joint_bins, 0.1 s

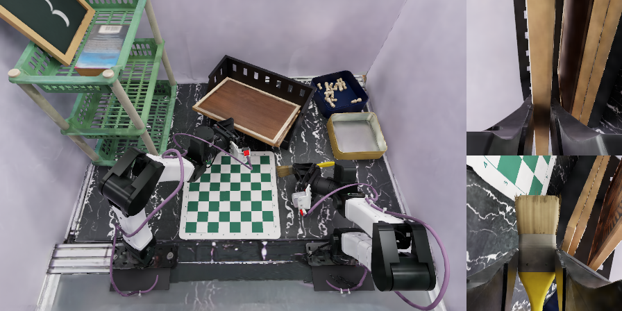R joints 0 63 11 10 -52 -112, 259 -191 74, 46 79 -41, 38 24 89, 37. L joints -35 104 46 45 10 88, 415 28 145, 70 -68 -21, -20 9 -97, 14. Camera -183 15 948, 50 1 -86, -1 -100 -2

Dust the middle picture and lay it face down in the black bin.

128 128 128 128 128 128 0 128 134 129 131 128 128 0
